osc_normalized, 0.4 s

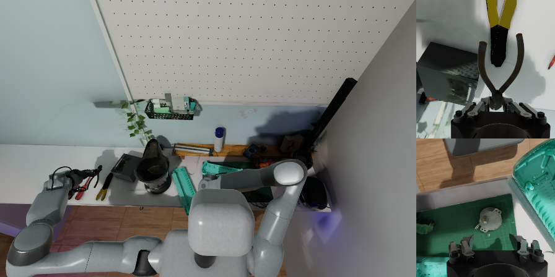R 379 -28 79, 39 -7 -92, 17 98 0, 67. L 470 671 135, 70 -8 -71, 0 99 -12, 24. Camera -108 0 1118, 66 0 -75, 2 -100 2

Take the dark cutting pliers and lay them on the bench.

[-0.005, 0.003, -0.005, 0.003, 0.005, -0.001, -0.55, 0.035, 0.311, -0.563, 0.152, 0.065, -0.027, 1.00]
